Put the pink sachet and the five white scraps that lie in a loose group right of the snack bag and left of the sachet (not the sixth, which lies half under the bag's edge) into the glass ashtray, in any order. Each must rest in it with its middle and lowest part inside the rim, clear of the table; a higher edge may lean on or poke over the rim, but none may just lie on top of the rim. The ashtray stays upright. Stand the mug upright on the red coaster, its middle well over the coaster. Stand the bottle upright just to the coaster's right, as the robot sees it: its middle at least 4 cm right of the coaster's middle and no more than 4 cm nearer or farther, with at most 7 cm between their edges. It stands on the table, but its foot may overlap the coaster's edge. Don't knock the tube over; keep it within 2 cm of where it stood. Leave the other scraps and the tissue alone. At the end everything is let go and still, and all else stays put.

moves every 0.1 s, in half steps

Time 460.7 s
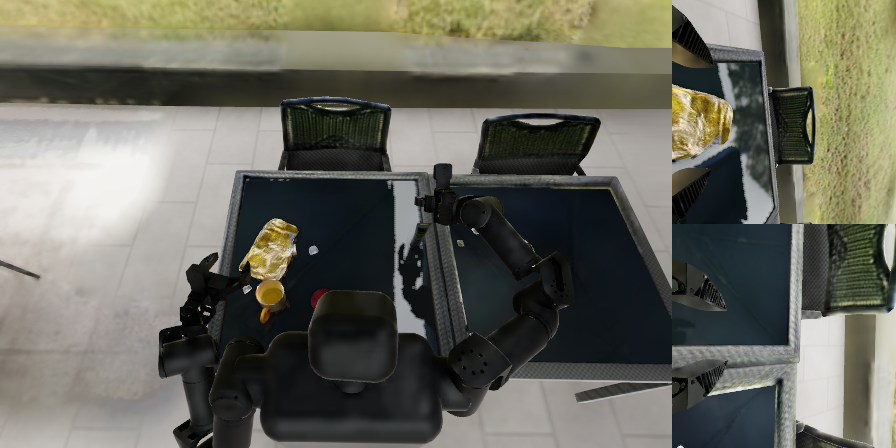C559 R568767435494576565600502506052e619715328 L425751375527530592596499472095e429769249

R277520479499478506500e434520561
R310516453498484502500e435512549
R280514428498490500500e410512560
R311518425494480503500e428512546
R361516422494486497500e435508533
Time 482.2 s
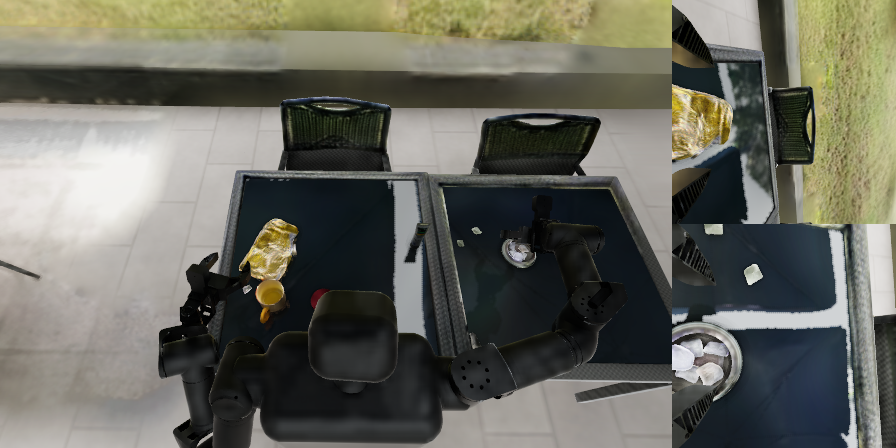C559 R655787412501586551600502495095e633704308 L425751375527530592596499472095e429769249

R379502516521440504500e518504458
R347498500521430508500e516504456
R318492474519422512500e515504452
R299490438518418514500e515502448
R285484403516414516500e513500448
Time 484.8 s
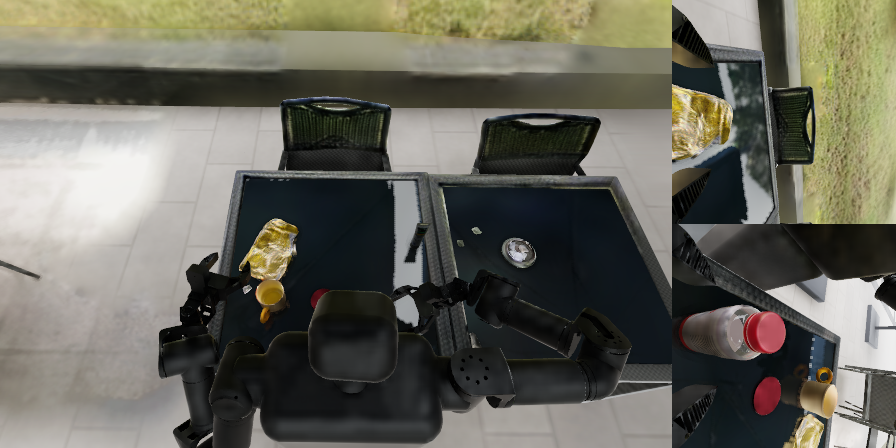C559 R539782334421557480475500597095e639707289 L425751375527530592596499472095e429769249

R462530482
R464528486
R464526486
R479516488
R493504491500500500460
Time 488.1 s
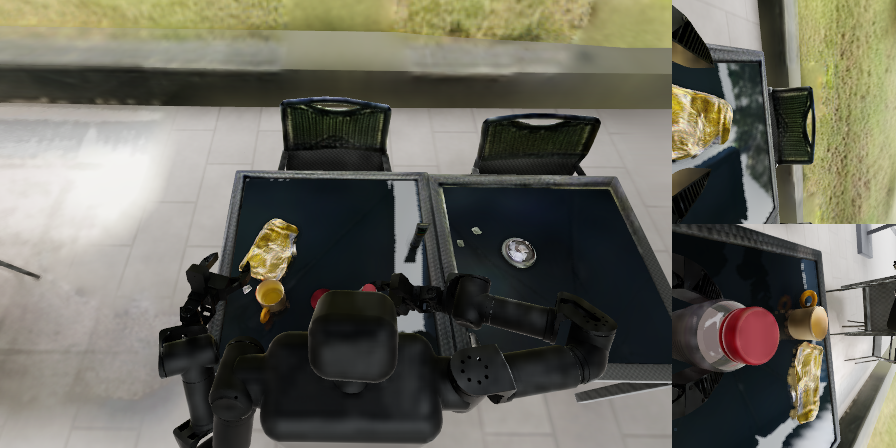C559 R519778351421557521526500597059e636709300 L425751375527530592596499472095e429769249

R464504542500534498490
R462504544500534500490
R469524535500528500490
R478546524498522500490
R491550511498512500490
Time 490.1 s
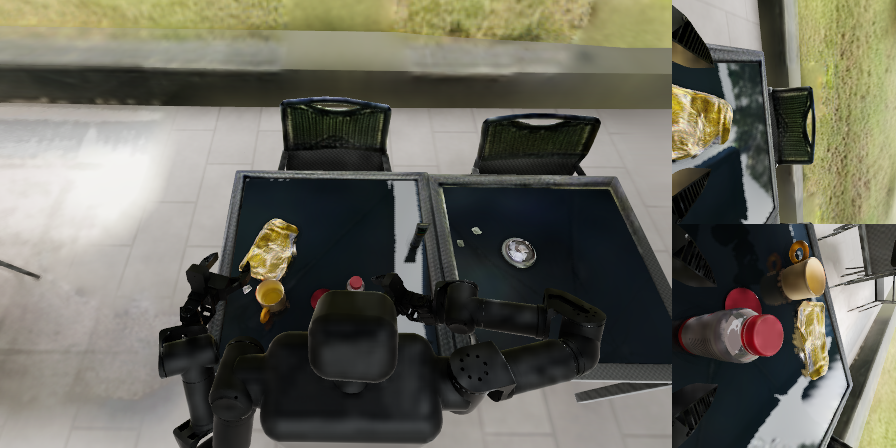C559 R520779355430558541551501586093e636710301 L425751375527530592596499472095e429769249

R549436473
R548436473
R527460485
R506484499
hold
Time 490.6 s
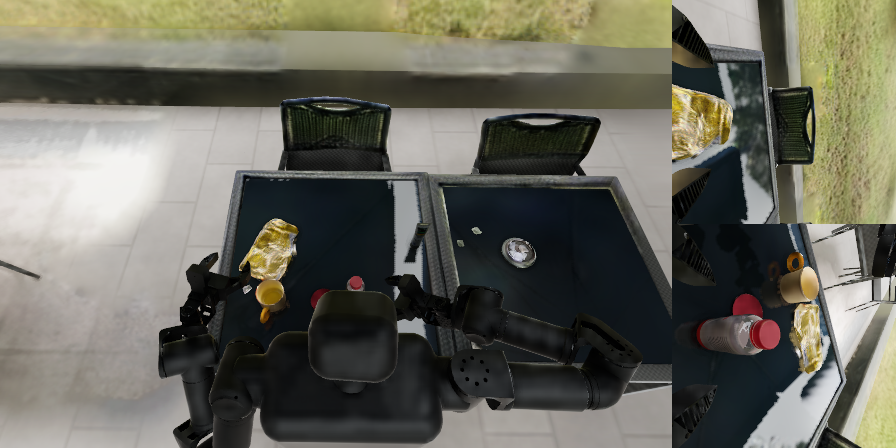C559 R528770351430558542551500586094e639705284 L425751375527530592596499472095e428768250

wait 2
L507516491484502506492
L514532482469506511492
L516526482467508515486
L514526484468506517489e409476570
L516526484470506517486e366428550
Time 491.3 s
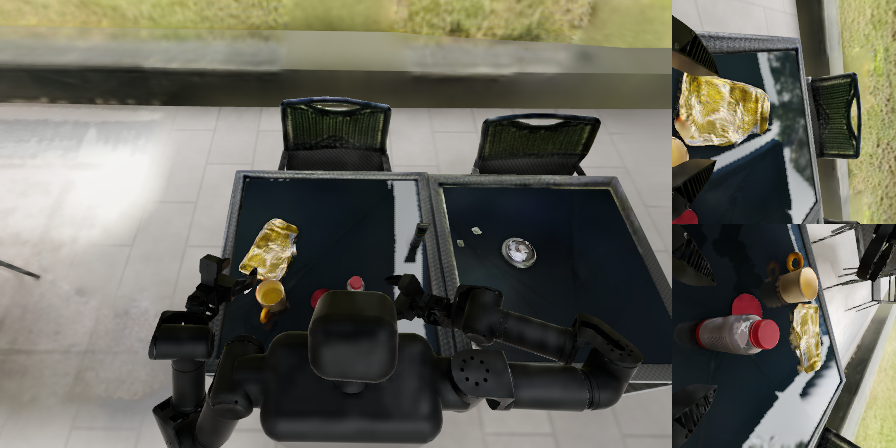C559 R528769351430558542551500586094e639705284 L430759371528555579595500467081e411763261

L504532481464504518490
L505540473456506519486e344362546
L508544465450508521489e336320547
L512550459444508522486e347292558
L510558459440506522490e379292577
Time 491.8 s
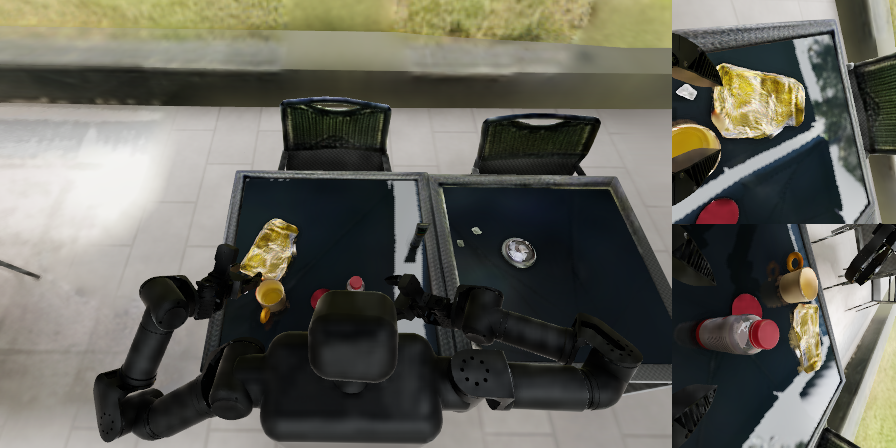C559 R528769351430558542551500586094e639705284 L434766366523578558592501462063e384737270

L501546474459502516493e437370557
L500536482475502511489
L510530483477504508491
L507526485477504510494
L501516490486502505500
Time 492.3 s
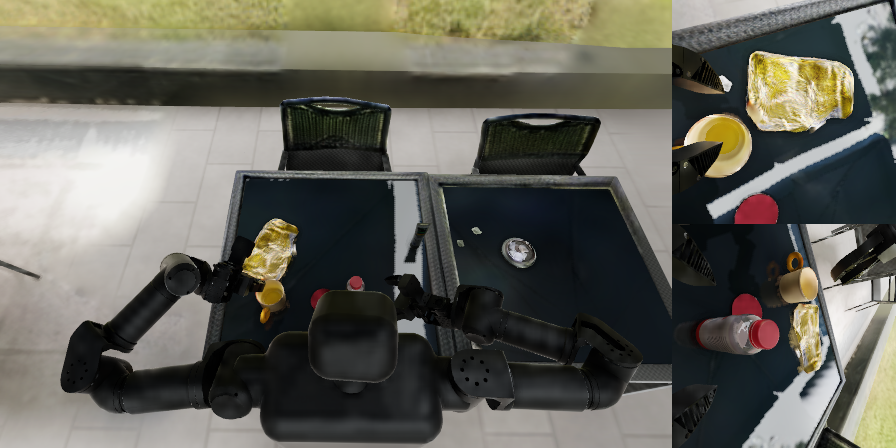C559 R528769351430558542551500586094e639705284 L436774362516591538591501459051e375712284

L501514492488502505491
L505514491488502505492
L503514492488502505494
L503516492488500505500
L503514492488502505500
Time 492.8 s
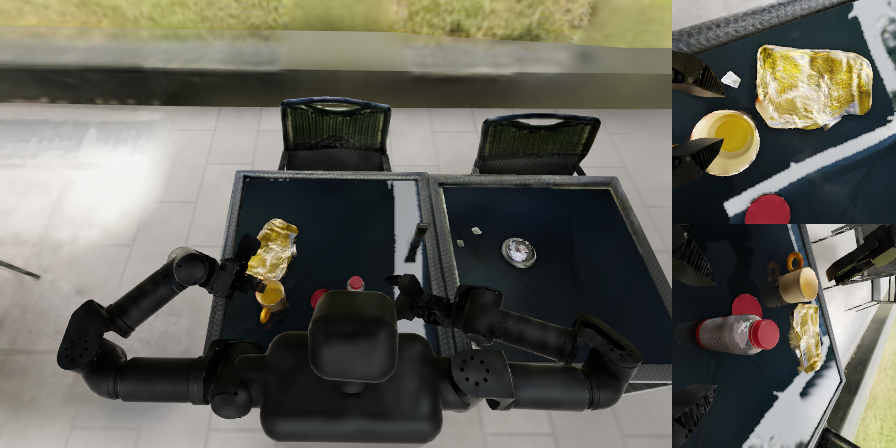C559 R528769351430558542551500586094e639705284 L437777360513595528590501457044e375703291

L503514492488502505500
L503510494490500503500
L502506496
L500504498
hold
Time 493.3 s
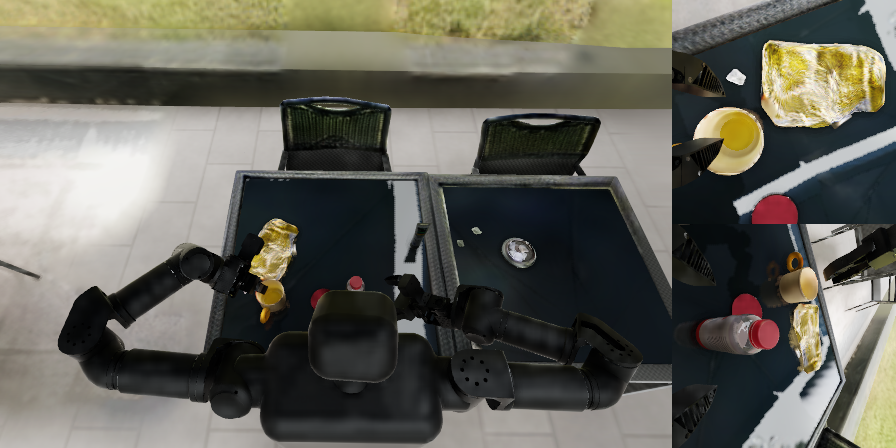C559 R528769351430558542551500586094e639705284 L437778359511597524590500457044e376698295

hold
L493530507
L488556517
L489546509
L496534504
L501536508
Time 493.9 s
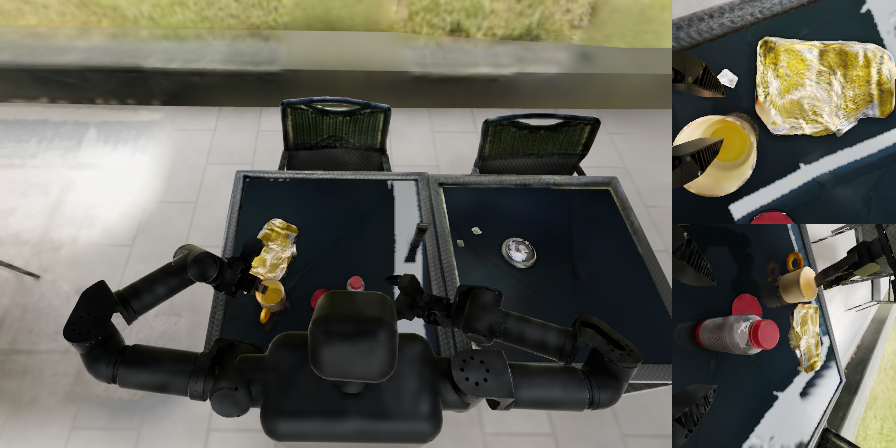C559 R528769351430558542551500586094e639705284 L436788363511596524590500457044e377697298

L503542506
L502542504
L500526500498500500460
L500510498498500500460
L500500500500500500466
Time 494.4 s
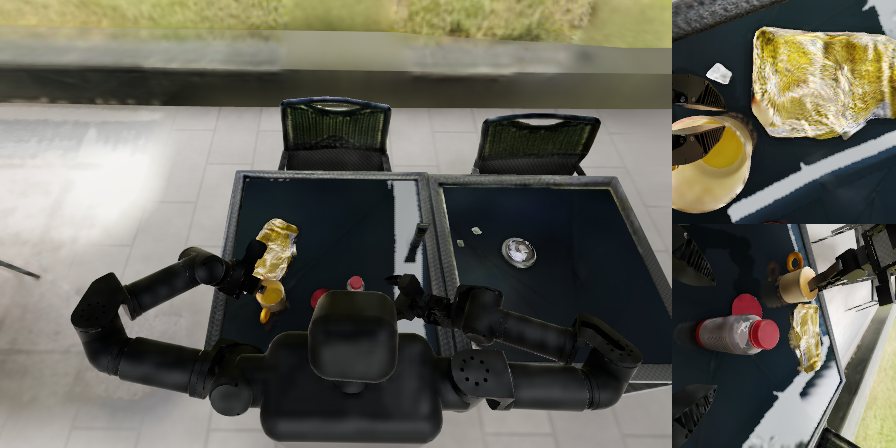C559 R528769351430558542551500586094e639705284 L436794364511597523590500457012e378696302

L500500500500502500485
L498500500500500500494
L498500500500500500494
L500500500500500500494
L500492500
L500484500
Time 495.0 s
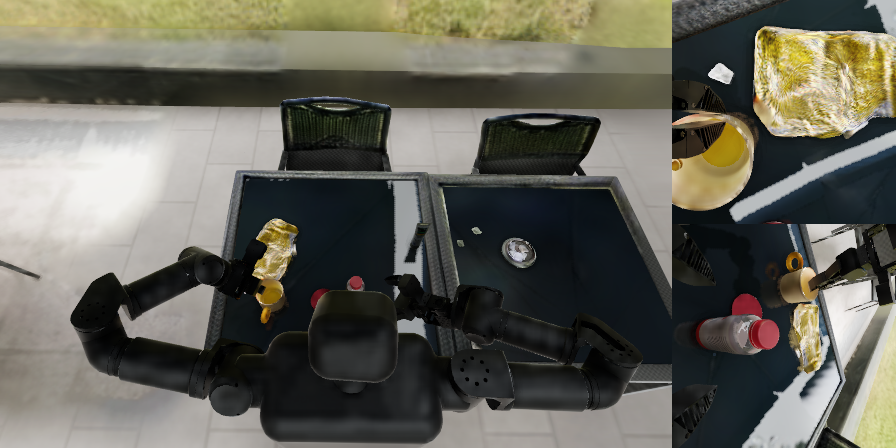C559 R528769351430558542551500586094e639705284 L436794363511597522590500457007e378696301

L500458504
L503438506
L503454512
L501482510
L500496504
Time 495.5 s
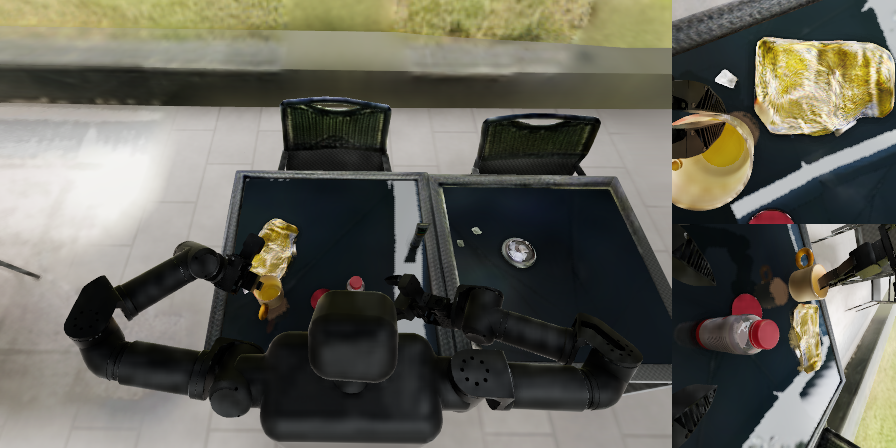C559 R528769351430558542551500586094e639705284 L436786363511597522590500457007e378695300

L502496504
L502496504
L502496504
L500498504
L500498502
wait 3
L530500501500506500494
L561500504500510500494
L566502499500512500494
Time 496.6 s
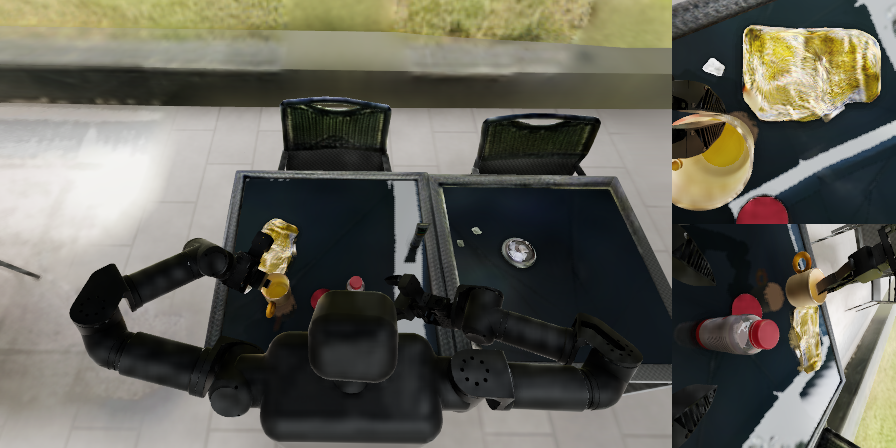C559 R528769351430558542551500586094e639705284 L444785365512596524588500453007e381690306

L562506498498512502494
L568504499498512500494
L564504499500510500494
L564504499498510500494
L568504499498512502494
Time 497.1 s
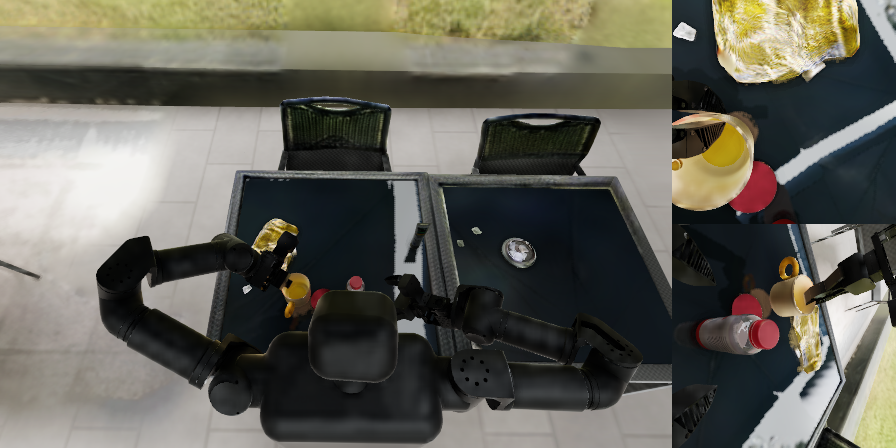C559 R528769351430558542551500586094e639705284 L461785366514597522584500445007e390683320

L563502504500512500494
L562504502500510500494
L568504501498510500494
L564504501498512500494
L555524502500510500494
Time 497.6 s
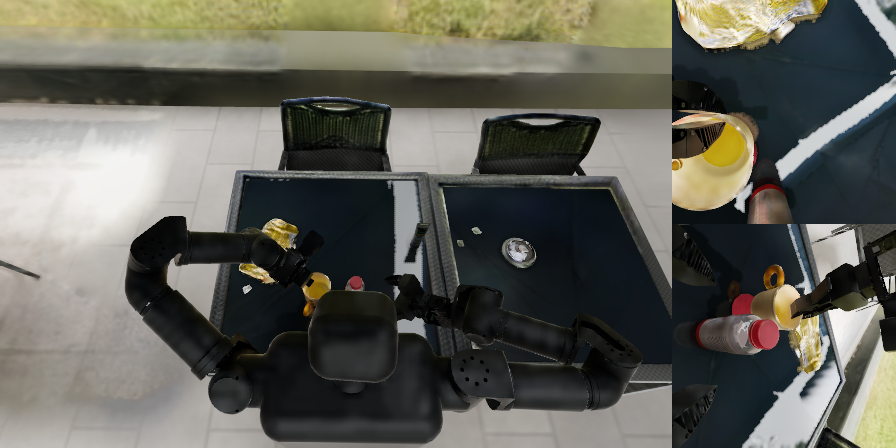C559 R528769351430558542551500586094e639705284 L478786367516596521578500437007e402680333

L550544501500508500494
L532540497
L512526497
L502520500
L500514498
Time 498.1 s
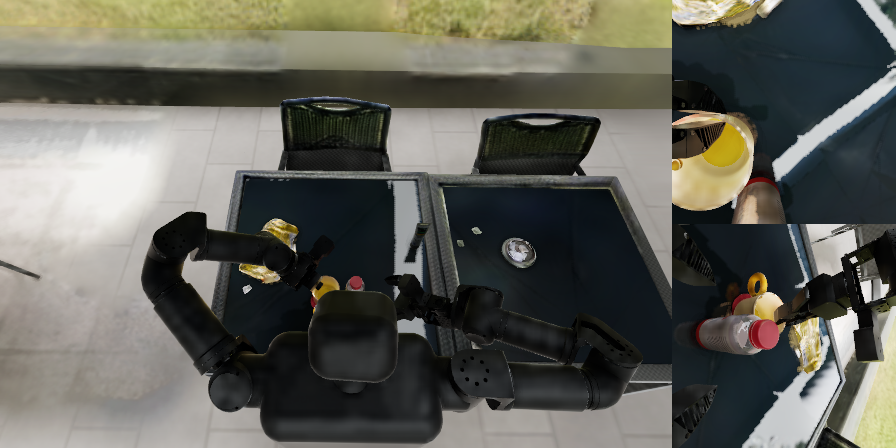C559 R528769351430558542551500586094e639705284 L483793367517596520576500435007e408683339

L500508498
L498504498498500502522
L498504498498500500522
L498504496500500500518
L498502496500500500508
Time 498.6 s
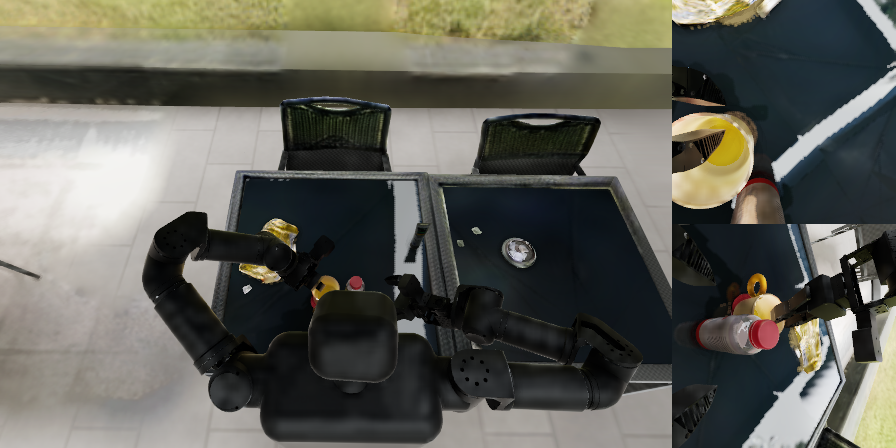C559 R528769351430558542551500586094e639705284 L483793368517596520576500435026e408683339

L498502496
hold
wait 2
L493466493
L488430485
L489408491504502500535
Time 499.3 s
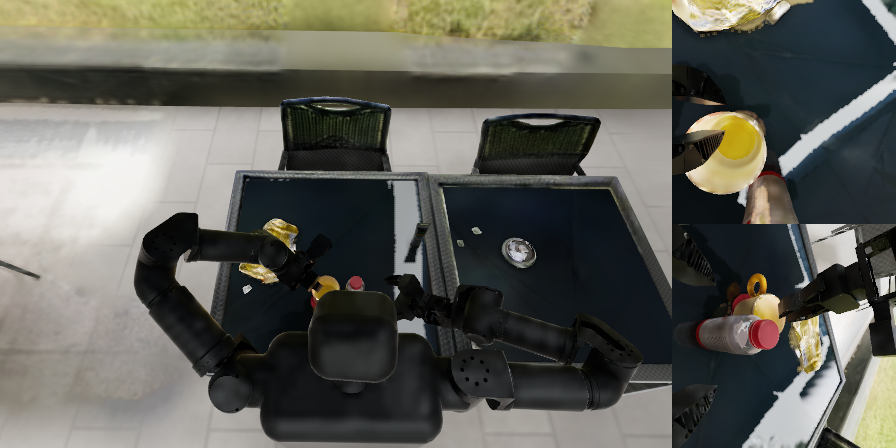C559 R528769351430558542551500586094e639705284 L481785364517597518576499435031e405679335

L489406491504502500535
L489408489502500500540
L489408489504500500540
L494444499504500500532
L500480504504502500520
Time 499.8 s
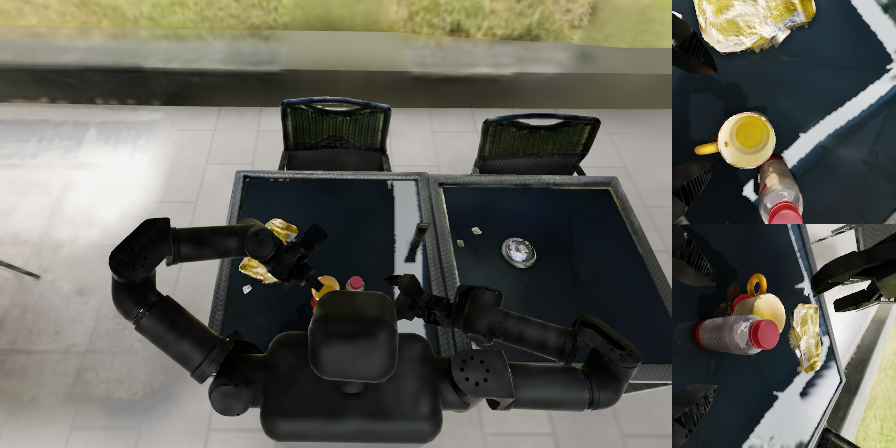C559 R528769351430558542551500586094e639705284 L479767362517597519576500435086e400670326

L500496502502500500509
hold
hold
hold
hold
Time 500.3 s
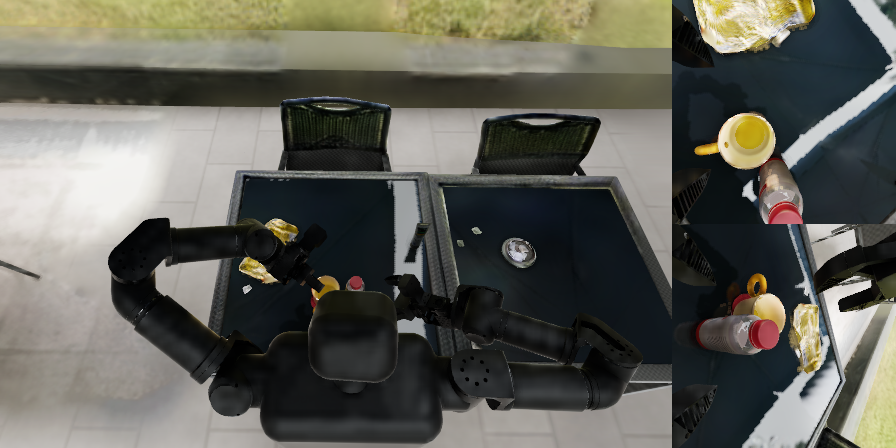C559 R528769351430558542551500586094e639705284 L478767362517597520576500435095e400670326

hold
hold
hold
hold
hold
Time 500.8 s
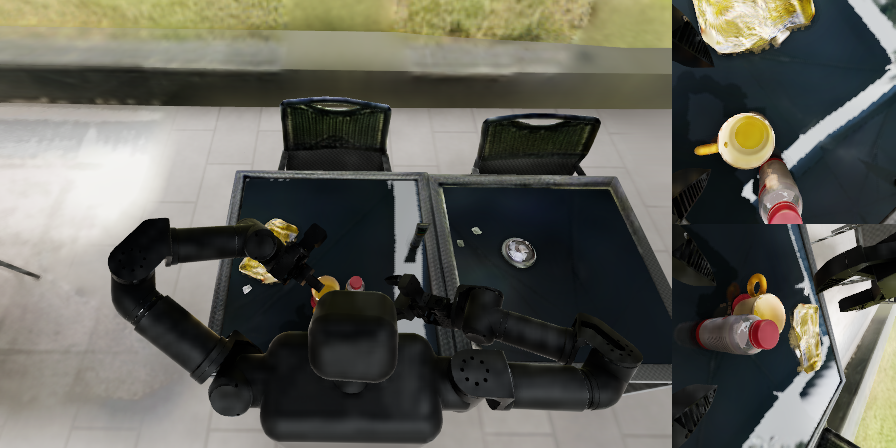C559 R528769351430558542551500586094e639705284 L478767362517596520576500435095e400670326

hold
hold
hold
hold
hold
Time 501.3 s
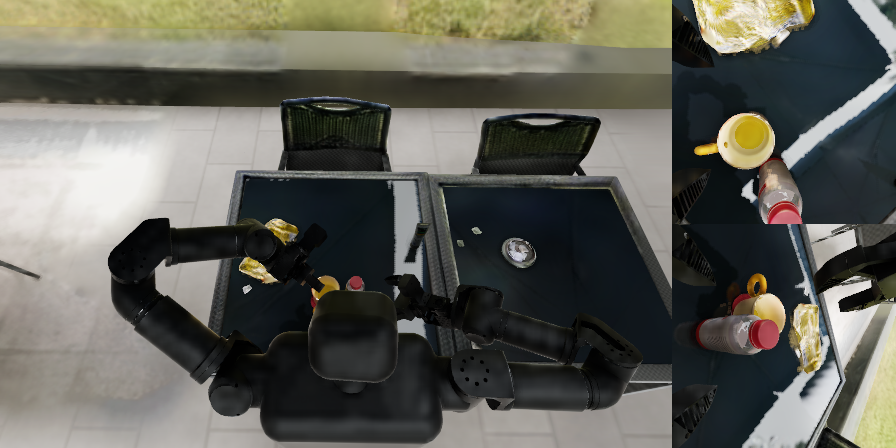C559 R528769351430558542551500586094e639705284 L479767362517596520576500435095e400670326

done
